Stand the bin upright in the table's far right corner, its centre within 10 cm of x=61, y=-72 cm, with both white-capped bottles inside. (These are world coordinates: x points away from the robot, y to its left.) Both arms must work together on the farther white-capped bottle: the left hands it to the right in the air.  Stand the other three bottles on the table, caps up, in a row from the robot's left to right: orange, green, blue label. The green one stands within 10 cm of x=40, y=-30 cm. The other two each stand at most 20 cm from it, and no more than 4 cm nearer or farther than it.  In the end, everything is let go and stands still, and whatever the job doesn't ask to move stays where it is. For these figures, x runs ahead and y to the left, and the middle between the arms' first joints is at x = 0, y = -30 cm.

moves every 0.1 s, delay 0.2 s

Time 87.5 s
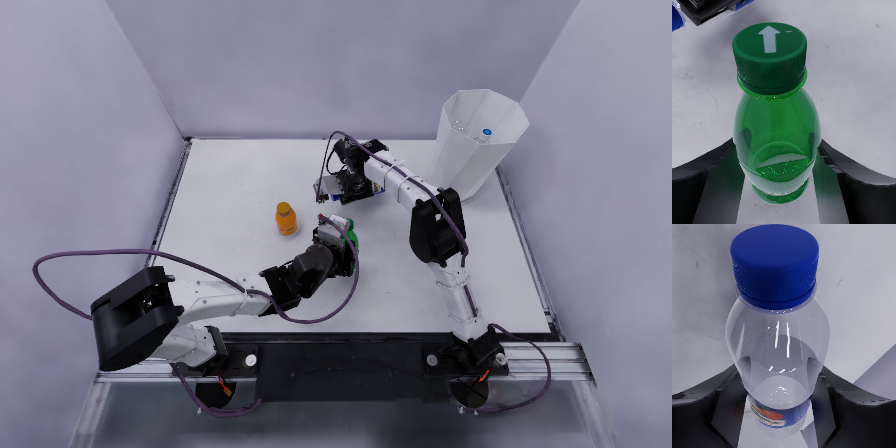C559 R516694398483594531471466589048 L508680341552533579585482451050

R486474501502508533490 L499500506502500500490
R485470501503508534490 L499500512504499500490
R486463502504508535490 L497499522506498500490
R486459502504508535490 L495501529509497501490
R489459500504508535490 L495503532510496502490
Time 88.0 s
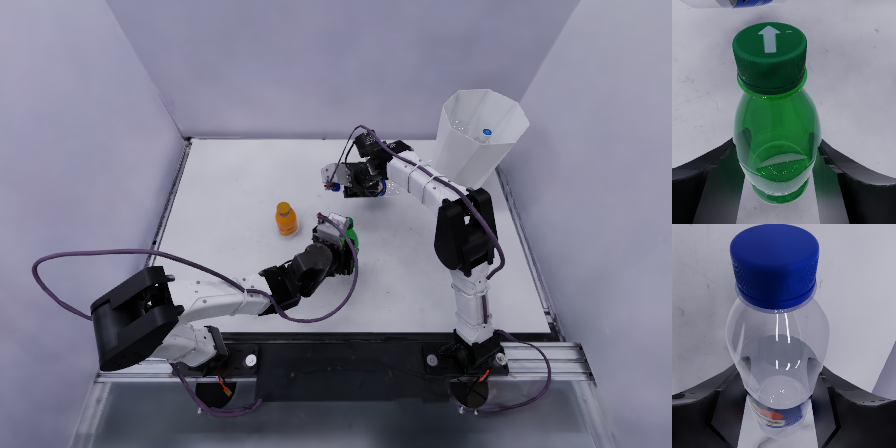C559 R515688394458585533492460591048 L508678343551530580586481452050

R492460498503508536490 L495501531511497502490
R495462495503507536490 L496499530512497501490
R497461494503507536490 L496496531513497501490
R500461493502506536490 L495497532512498501490
R502461493502506536490 L495497533512498502490
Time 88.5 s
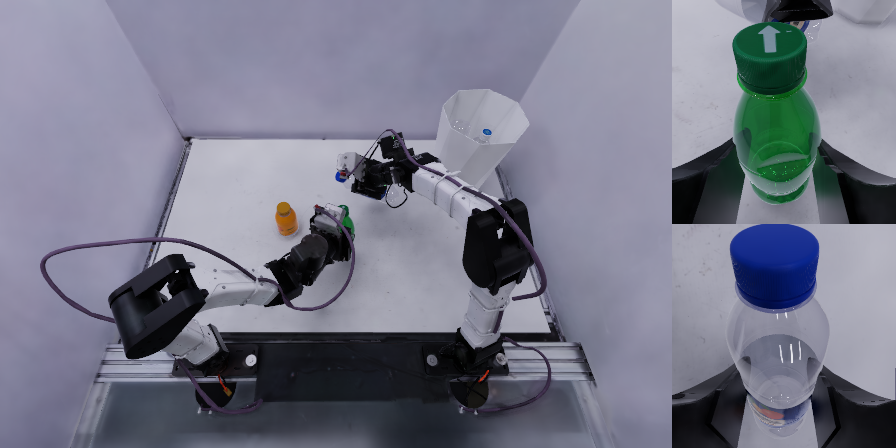C559 R516679389436566540517461591048 L505679354546522586589486456050

R505463492500505536490 L495496534512499502490
R508465492499504535490 L495496534511499503490
R512468491497503535490 L495500533511500503490
R516470491496503534490 L494503532510500504490
R518475488495502533490 L494509528509500504490
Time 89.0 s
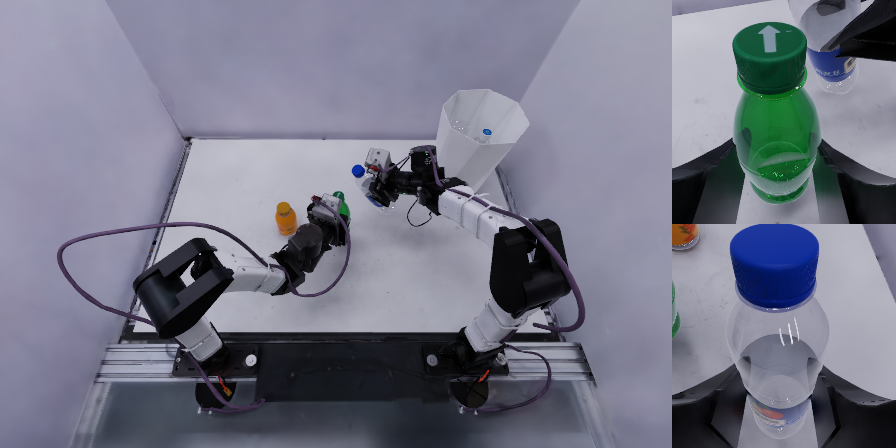C559 R522673383422542546539474589048 L502679367542513590591493458050

R518478487495500530490 L495514522507500504490
R512480489497499525490 L497512516506501503490
R507486492499497519490 L499511510505501502490
R502491495501497514490 L500509506504502501490
R501495496502497510490 L500508504504501501490
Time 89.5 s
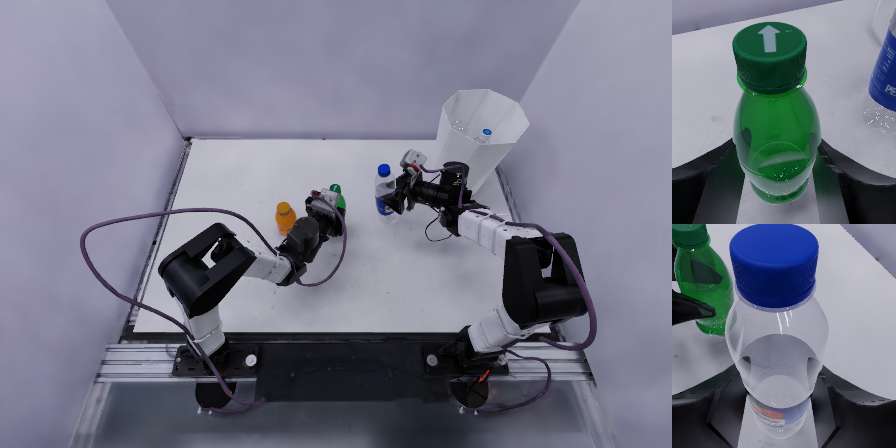C559 R530671379416523549549495587048 L500684375541509591591498459050

R502499498501497508490 L499509503503501501490
R504502500500498506490 L498510503
R504504501500498505490 L498510503
R504509501499499505490 L497511502
R504512500498499505490 L497512502
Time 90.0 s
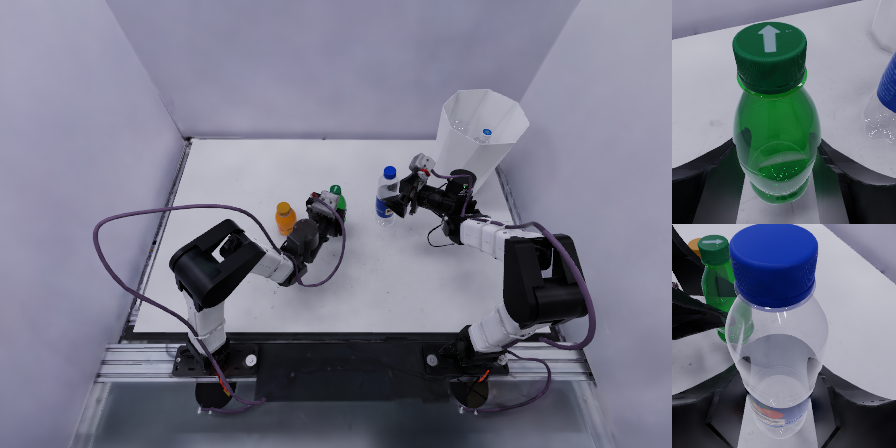C559 R531670376413513548548498588048 L500685376541506591591498459050

R504513501497499504490 L497512501501501503490
R503511503497499503490 L497511501501500503490
R502507504498499502490 L497509501500500503490
R502507504498499502490 L497509500
R502508504497500502490 L497509500500500503490
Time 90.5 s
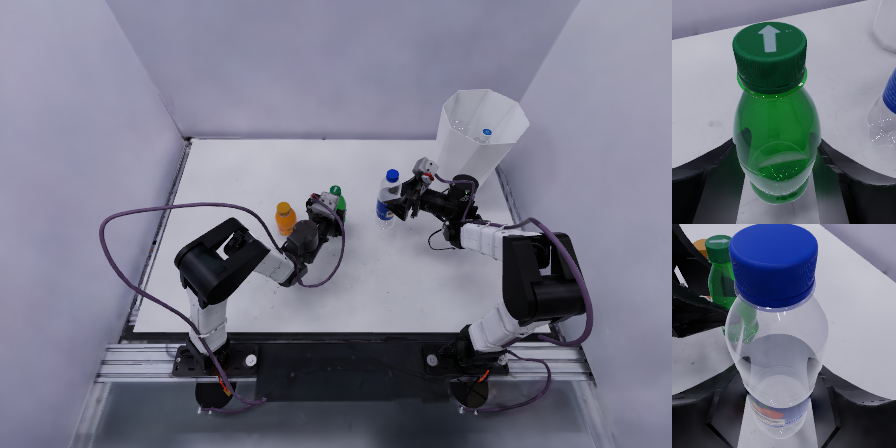C559 R532671375413511547547499588048 L500686376542505591591498459050

R502508504497500502490 L497509500500500503490
R502508504497500501490 L497508500
R501504502 L497507500
L498504499
R500497501 L499503499
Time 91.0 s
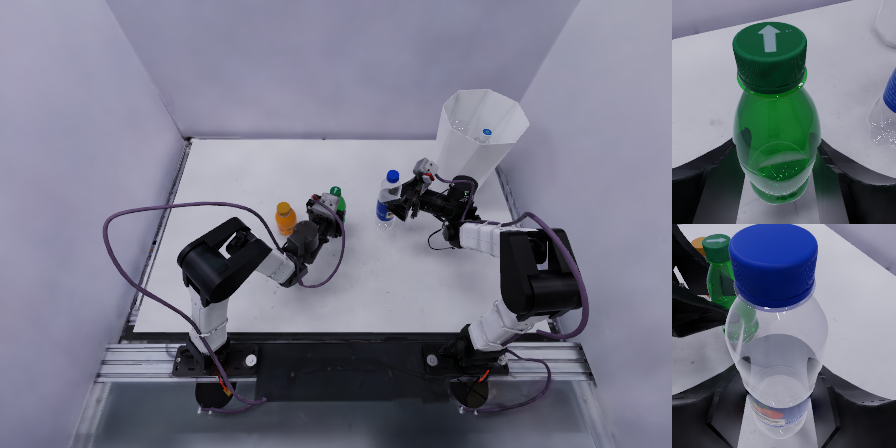C559 R532674376412511547547502588048 L500688377541506591591500459050

R500497501 L500503498
R500497501 L500503498
R500497502 L499503498
R500497502 L499503498
R500497502 L500502499
R500498502
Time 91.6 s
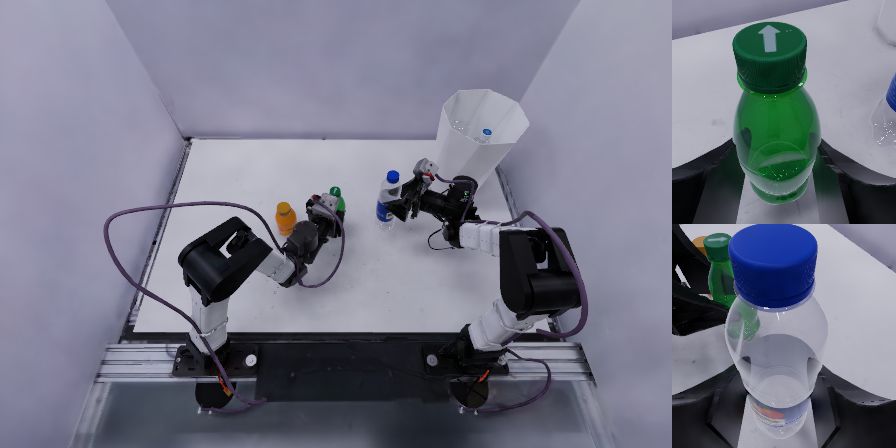C559 R532674375412511547547503588048 L500688377541506591591501459050

R500497502
R500498501
hold
hold
hold
R500503500 L500503500
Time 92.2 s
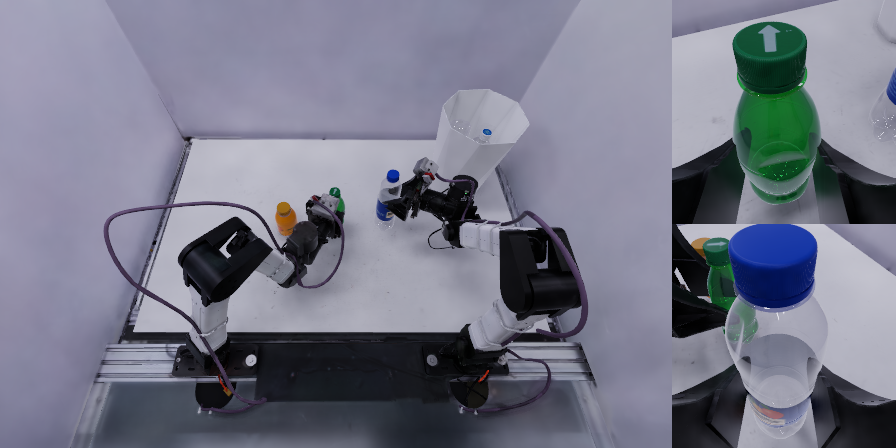C559 R532673376412511547547502588048 L500688377541506591591501459050

R500507500 L500507500
R500510500 L501510500
R500513500 L500510500
R500514500 L500507500
R500515499 L501504500
R501516498 L500504500
R501516497 L500505500
